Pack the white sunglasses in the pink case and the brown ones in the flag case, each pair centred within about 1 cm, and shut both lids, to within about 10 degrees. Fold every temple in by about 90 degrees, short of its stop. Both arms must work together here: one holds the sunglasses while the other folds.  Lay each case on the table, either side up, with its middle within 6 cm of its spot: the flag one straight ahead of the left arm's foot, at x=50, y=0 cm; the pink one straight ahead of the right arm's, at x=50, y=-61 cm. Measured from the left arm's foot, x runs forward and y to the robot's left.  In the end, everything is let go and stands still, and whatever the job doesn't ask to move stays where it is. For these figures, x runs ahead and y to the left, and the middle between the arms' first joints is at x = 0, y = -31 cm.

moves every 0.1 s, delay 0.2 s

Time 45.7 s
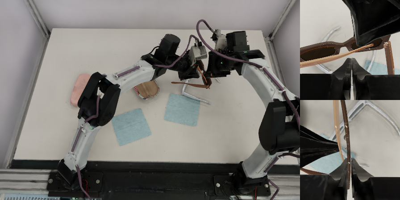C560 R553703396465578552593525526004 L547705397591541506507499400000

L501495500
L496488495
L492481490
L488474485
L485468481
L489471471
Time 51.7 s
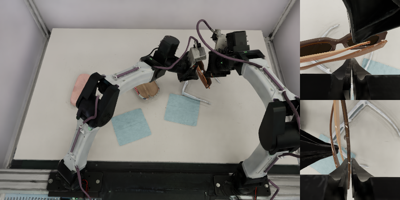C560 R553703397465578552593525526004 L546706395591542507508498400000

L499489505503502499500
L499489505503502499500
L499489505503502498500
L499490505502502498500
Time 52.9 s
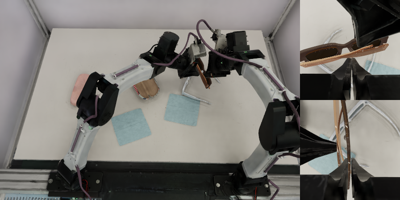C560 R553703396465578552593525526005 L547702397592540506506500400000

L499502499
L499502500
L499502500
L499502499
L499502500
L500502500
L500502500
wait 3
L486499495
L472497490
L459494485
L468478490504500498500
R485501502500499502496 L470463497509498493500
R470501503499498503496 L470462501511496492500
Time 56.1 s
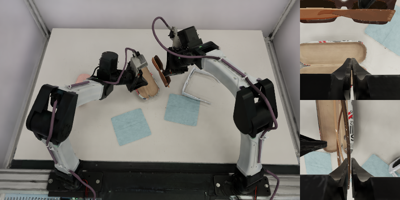C560 R510705400450577539586539532005 L493713394585540534538496408000

R463515510499501505496 L467494500507493495500
R467512510500500504496 L472492501506494496500
R477505508502500504496 L480492502507495496500
R488497507503501503496 L487491501507496496500
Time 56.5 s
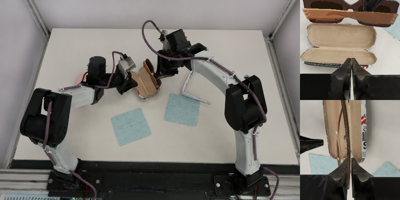C560 R501711400448578535585542531005 L482716394583538541546496411000

R493491508504501503496 L487493500507496496500
R494492507503501503496 L487493501506496496500
R494492506503501503496 L489491503507497497500
R494492507503501503496 L492490502507498497500
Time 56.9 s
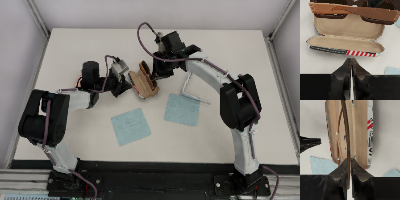C560 R498713400448578535585543531005 L477719394581537545550496414000

R495493506503501502496 L493492501506499497500
R496494505503500502496 L494494500505499497500
R497497502 L494495501504498498500
L494497500503498498500
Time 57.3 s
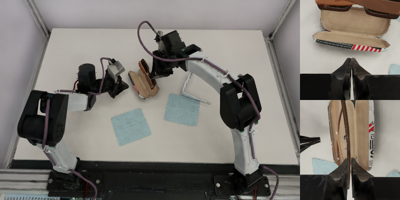C560 R497712401447577536584544530005 L474719394580535549553497415000

L496497500503499498500
R500502498 L497496500503499498500
R500502498 L499496500502500498500
R501502498 L501496499
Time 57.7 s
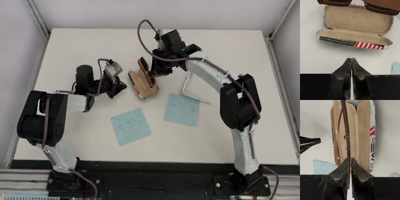C560 R497711402446575538584545531005 L472719394579533551554498416000

R501502498 L501497499
R501502498 L500497499
R501502498 L500497499
R501502498
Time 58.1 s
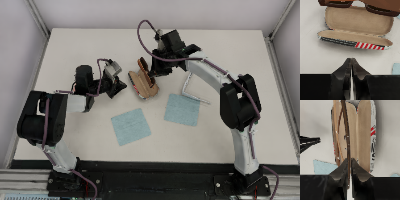C560 R496711402446575538584545531005 L472719395580532551554499416000

R501502498
R501502498
R501502498
R501502499
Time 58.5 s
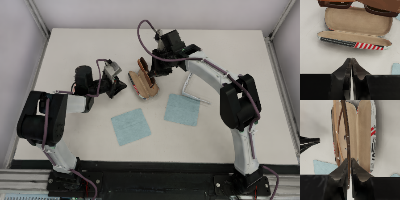C560 R496711402446575538584545531005 L472719394580531551554498416000

hold
hold
hold
R501509502 L501506501
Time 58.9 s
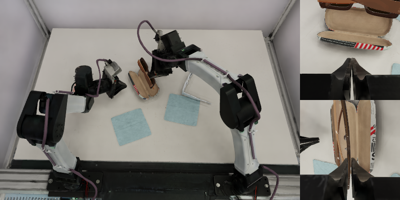C560 R496711402446575537584545531005 L472718394580531551554498416000

R502517505499501500496 L501510502
R502520506 L501513503
R502521506 L502517503
R501522506 L502517504
R501523505 L502515504
R501519505 L502511503
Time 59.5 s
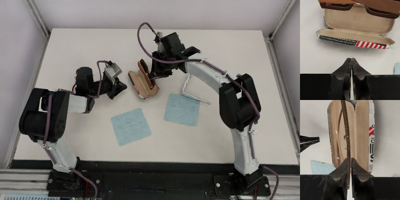C560 R496714402446575537584545531005 L472721395580531551554498416000

R501518505 L502509503
R502517505 L503509503
R502518505 L503511503501501501500
R502519505 L503513503
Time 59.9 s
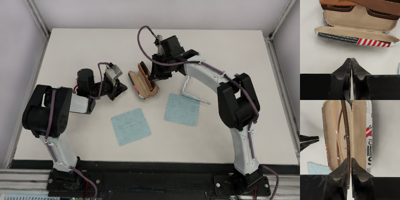C560 R496718402446575537584544531005 L472724396580531551554499416000

R502518504 L503511502
R502516504 L503507502
R502513504 L503504502
R501510504 L503503502
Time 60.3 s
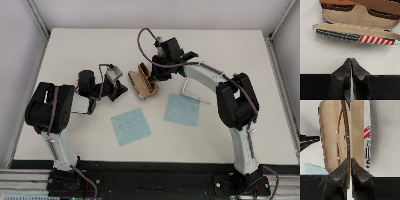C560 R496720402446575538584544531005 L472727396580532551554498416000

R502510504 L503503501
R502510503 L503504501
R502509503 L503504501
R501506501 L503503501
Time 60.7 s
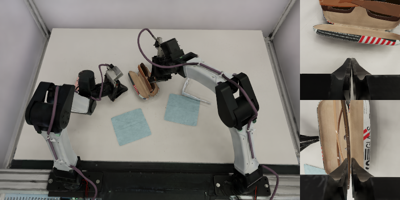C560 R496721402446575538584545532005 L472727396580531551554499416000

L502501501
R500498501 L501499502
R501497502 L501498502
R501497501 L501498502
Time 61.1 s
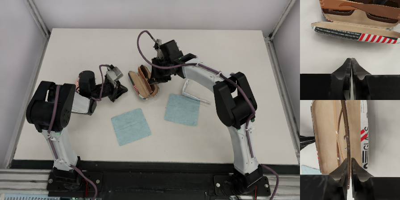C560 R496724402446576536584545531005 L472729396580532551554498416000

R501498501 L501498502
R501498501 L501499502
R500498500 L501498502
R500498500 L500498502
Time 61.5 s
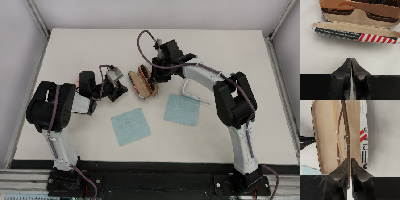C560 R496724402446576537584545531005 L472729396580532551554499416000

R500498500 L500499502
L500499502
L500499502
L500499502
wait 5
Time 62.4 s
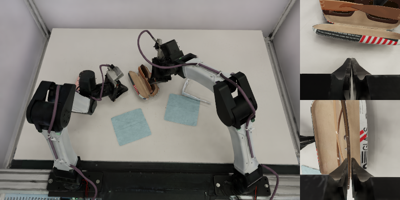C560 R496724403446576537584545531005 L472728397580531551554499416000

hold
R500498500500500500514 L501500500
R500498500500501500508 L502501501
R500498500500500500507 L503502501
L503502502
R502494501 L503502501
R505489502 L503501502
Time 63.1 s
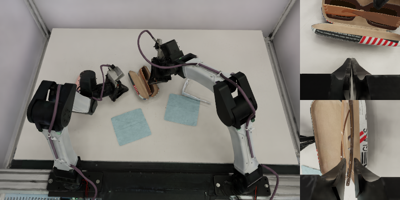C560 R496724403446576537584545531013 L473729397580532551554499416000

R507485503 L502501502
R509480504 L502501502
R508475504 L502500502
R507473504 L502500502
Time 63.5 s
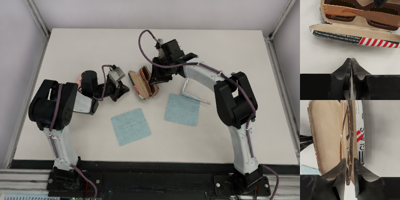C560 R498724403447577536584545529013 L474730397580532551553500415000

R504476504507493500500 L502500502
R500479505512486500500 L502500501
R497482505516481499500 L502501501
R495484507519478500500 L502500501
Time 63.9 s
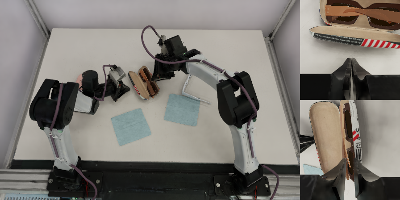C560 R500721404447577536585545528013 L474730398580532551553500415000

R494485509521476500500 L502500501
R493486510522476501500 L502500501
R494488510522475500500 L502500501499500499500
R494491509522475500500 L502501501
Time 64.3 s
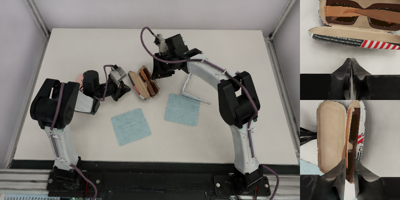C560 R499719406440572536578540549013 L475730398580532551553500415000

R494493508521475500500 L502500501
R493495508521475500500 L502500501
R493498508521475500500 L503500500
R493500508521475500500 L503500501
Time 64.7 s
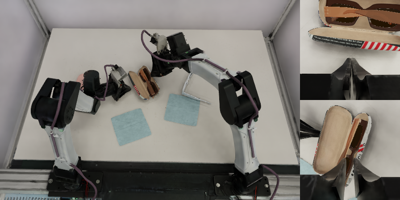C560 R498716408433565535565530570013 L476730398580532550553501415000

R493504507520475500500
R494508506520475499500
R494512505519475499500
R495515504519475499500
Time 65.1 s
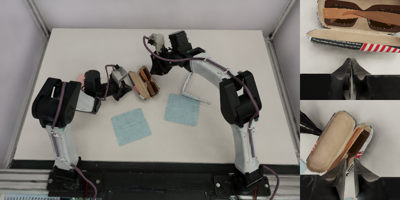C560 R497714409426559531549517586013 L476731398581532550553501415000

R496522503514480499500
R497527503510486500500
R500529503506491500500 L501500500
R504530502503494500500
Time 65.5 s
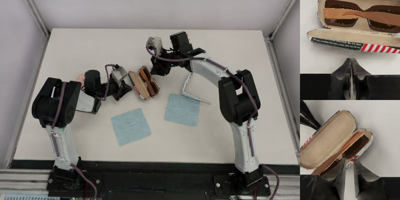C560 R497716410421556526532503595013 L476731398580532550553500415000

R508530500501496499500 L503500501
R510530500500497499500 L504500501
R508526500499497499500 L505499502
R506524499499497500500 L506499503
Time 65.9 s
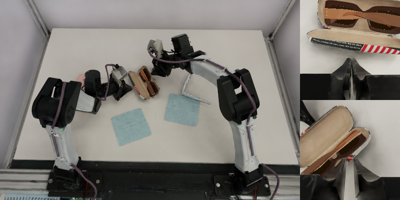C560 R499720412420554525529499596013 L477730399580531550553499415000

R503521498499496500500 L507499503
R501519496499496500500 L508499503
R500518495498496499500 L508499503
R499519495498497499500 L507499503
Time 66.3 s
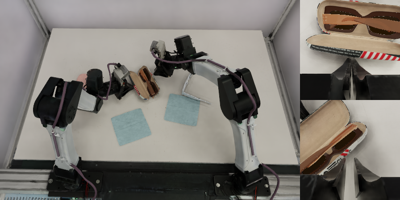C560 R501722413420554526529498596013 L479730400581531550553500415000

R499519495498497499500 L506499503
R500519495498497499500 L505501501
R500517495498497499500 L504502500
R500511495 L504502499497500501500
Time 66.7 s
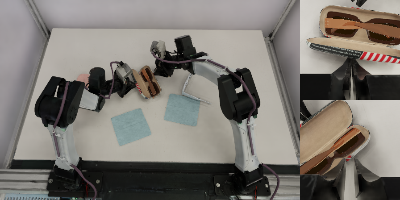C560 R501722413419553525528498596013 L482728401581530551553501415000

R501499497 L503501499497500501500
R501491498 L503500499497500501500
R505482499 L504498499497500501500
R509473500 L504497499497500501500
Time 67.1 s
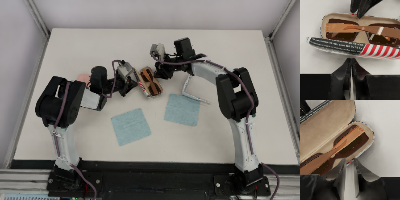C560 R501726412419554523526498596013 L483727402581530551553501415000

R519474505498500497500 L505495500
R528475511499501495500 L504493500
R529486513500500493500 L503492500
R525501510499500492500 L503491499
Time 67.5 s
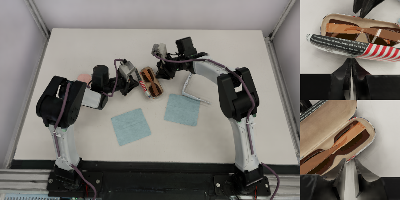C560 R504725412420556521526500597013 L485727402581531550553500415000

R518513504497499492500 L503490499
R510514500497499494500 L502490499
R506513499498500495500 L502489499
R501507500500501497500 L501488499
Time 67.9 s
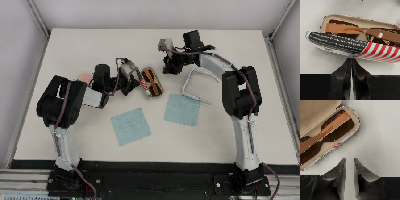C560 R511725416423560521526499597013 L485727403581532550553499415000

R500504502 L501488499
R499507501 L501487499
R500510501500502497500 L501487500
R500512501500502497500 L501487500
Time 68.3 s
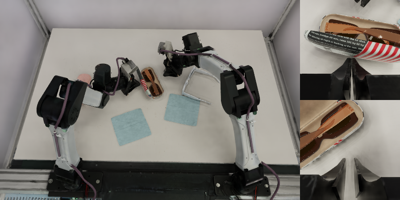C560 R512728416423561520525500597013 L486727403580533550553498415000

R500511502500502497500 L501487500
R500510502501502498500 L501487500
R500507501 L501488500
R500504501 L501492500
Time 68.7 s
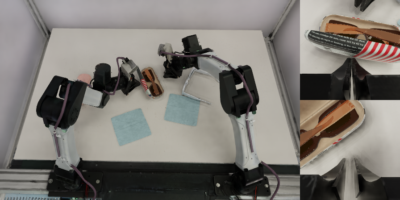C560 R512731416424562520525500597013 L486726403580533550553498415000

R499501502 L500498499
R499499503 L499503499
R499499502 L499504499
R499499502 L499503499
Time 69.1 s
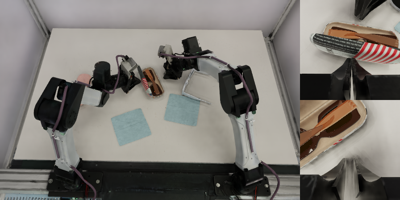C560 R512733415424562520525500597013 L486723403581531550553500415000

R499499501 L499502500
R498498500
R498498500 L499502500
R499497500
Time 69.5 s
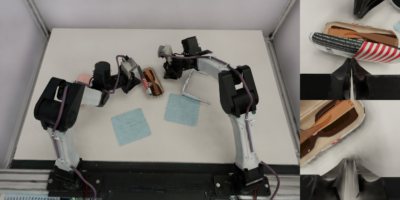C560 R512733416425563521526499596013 L486723403581532550553499415000

R499497500
R500497501
R500497501
R500497501
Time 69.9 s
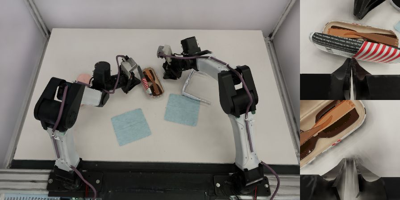C560 R512733416425563521527499596013 L486723403581532550553499415000

R500497501
R500497501
R500497501
R500498501
R500497501
R500498501
R500498501
R500498500
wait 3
R503492486
R505486473
R506486472
R505478466500501500500
R503473467
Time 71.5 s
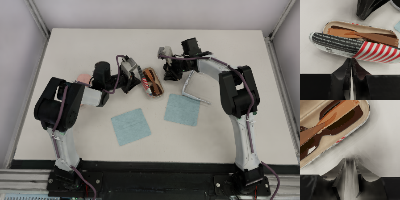C560 R513733412426564520527500596013 L486723403581532550553499415000

R502480470
R500481468
R499483469504502500500
R498491460502502500500
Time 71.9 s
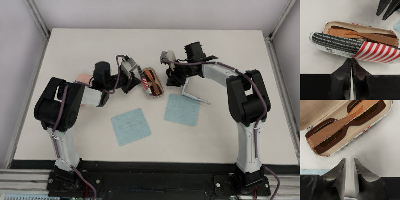C560 R514727402425564520527502596013 L486723403581532550553499415000

R494493461502502500500
R493493476504502501500
R491497483504503500500
R492501488503503500500
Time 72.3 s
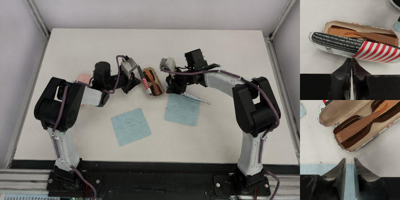C560 R513725390425564519527502596013 L486723403581532550553499415000

R492503487503503500500
R493501490503503500500
R494500493503503500500
R494499497504503500500
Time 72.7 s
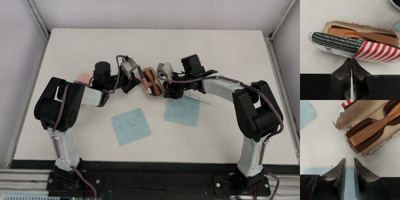C560 R511726385426564520528502596013 L486723403581532550553499415000

R493500497504502500500
R494501495503502500500
R493502495503502500500
R494502495503502500500
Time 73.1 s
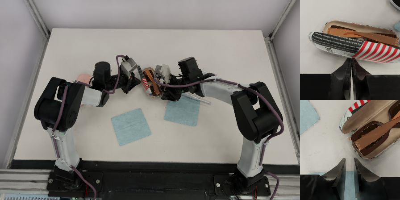C560 R508727384426564521529501596013 L486723403581532550553499415000

R497501497503502500500
R499500498
hold
hold
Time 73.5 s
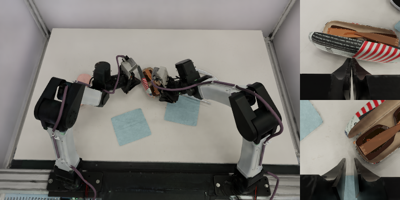C560 R506727383426564522529501596013 L486723403581532550553499415000

R501500499
hold
R500497500
R499496501
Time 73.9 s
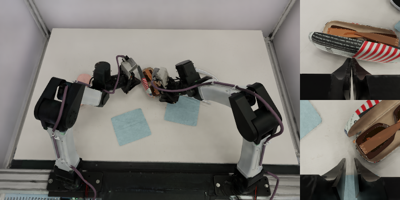C560 R507728383427564523530500595013 L486723403581532550553499415000

R500498501
R500500500
R500502499
R500502499
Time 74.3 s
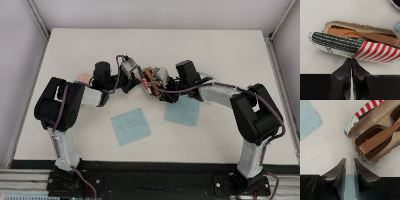C560 R506727383426563525530498595013 L486723403581532550553499415000

R501502499
R501502499
R500502499
R500502499
R501502499
R500502499
R500502499
R500502499
R500502499
R500502499
R500502499
hold
R501502499
R500502502
R499502505
R498503508
R497503511
R496503514
R496501517
R497499514
R498498511
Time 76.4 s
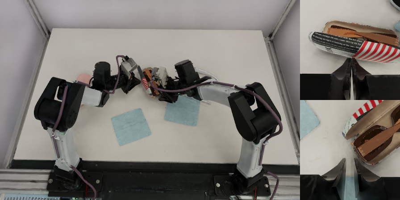C560 R506728384427564524530499595013 L486723403581532550553499415000

R499498508
R499498507
R508494506
R517490505
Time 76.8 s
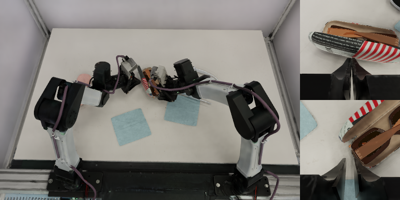C560 R505728385427564524530499595013 L486723403581532550553499415000

R524488512
R528485519
R523484530502498502500
R516485539503496503500
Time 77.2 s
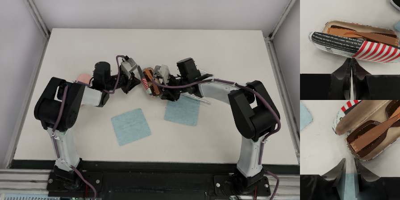C560 R508729386428565524532500595013 L486723403581532550553499415000

R507495543502495502500
R503510537500495501500
R501516524498496500500
R498515517498496500500
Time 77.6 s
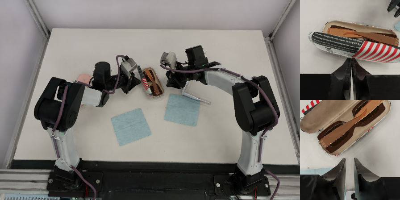C560 R515724400427563527533497594013 L486723403581532550553499415000

R496509517499497501500
R495505520501497502500
R496505516
R498506512
